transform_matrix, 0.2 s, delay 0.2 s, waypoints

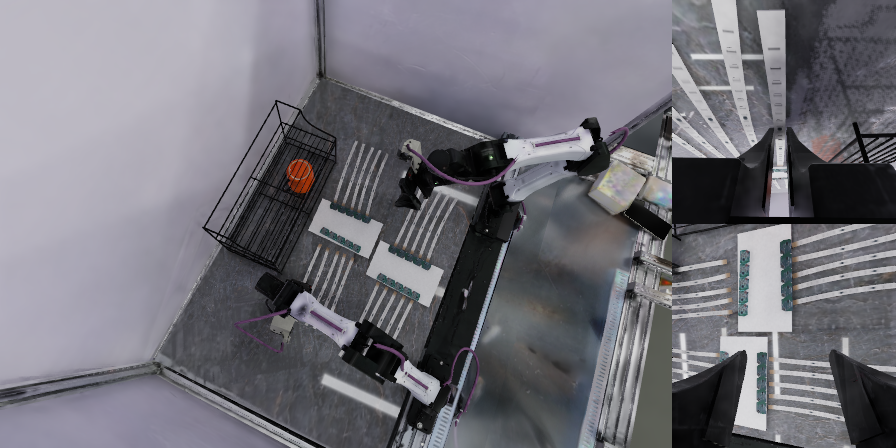R 296 -150 207, 72 18 -67, 0 -97 -25, 78. L 460 187 20, 5 -14 -99, 100 7 4, 8. Camera 305 291 1142, 12 -28 -95, -91 -42 1
right matrix: 0.694 0.001 0.720 0.296 -0.183 -0.967 0.178 -0.150 0.696 -0.255 -0.671 0.207; gripper: 0.078
left matrix: -0.063 0.997 0.052 0.460 0.988 0.070 -0.136 0.187 -0.139 0.042 -0.989 0.020; gripper: 0.008

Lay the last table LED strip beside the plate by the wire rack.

right matrix: 0.694 0.000 0.720 0.295 -0.183 -0.967 0.176 -0.150 0.697 -0.254 -0.671 0.208
left matrix: -0.040 0.997 0.073 0.462 0.988 0.050 -0.147 0.184 -0.150 0.067 -0.986 0.019; gripper: 0.000
